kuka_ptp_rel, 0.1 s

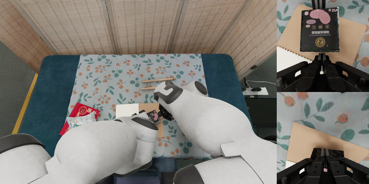R joints 47 15 -39 -145 58 140 -22, 414 -151 54, -8 39 -92, -91 -39 -9, 1. L joints -28 17 -20 -139 -116 184 94, 360 -43 54, 23 -30 -92, -91 -39 -11, 1. Camera 194 -26 878, 41 0 -91, -3 -100 -1

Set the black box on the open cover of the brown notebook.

R: PTP_REL {A1 -0.51, A2 0.08, A3 -0.46, A4 0.34, A5 -0.69, A6 -0.49, A7 -0.16}
R: GRIP(0.4)
L: PTP_REL {A1 0.46, A2 -0.98, A3 -0.11, A4 -1.22, A5 0.03, A6 -0.47, A7 0.10}
L: GRIP(0.2)
